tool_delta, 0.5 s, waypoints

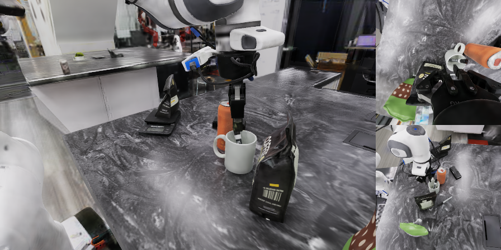R 112 221 442, 8 100 -2, 21 0 98, 29. Camera 377, -2 45 89, 100 3 0

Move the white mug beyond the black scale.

R497502565501499507500
